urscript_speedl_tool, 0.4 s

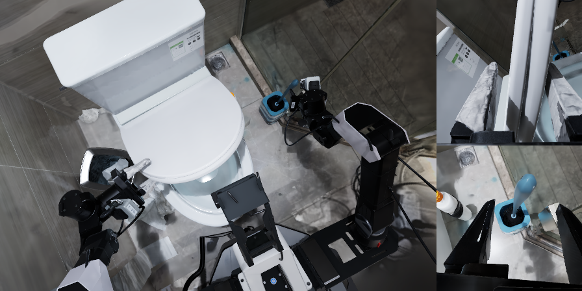R 284 882 350, -6 61 79, 100 1 6, 54. L -169 674 62, 76 5 65, 49 61 -62, 40. Camera 1352, 0 98 18, 100 0 0

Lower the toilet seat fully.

speedl(in_tool([0.000, 0.000, 0.000, 0.00, 0.00, 0.00]), a=5) # right
rq_move(118) # right
speedl(in_tool([-0.011, 0.143, -0.011, -0.11, 0.07, 0.43]), a=5) # left
rq_move(154) # left
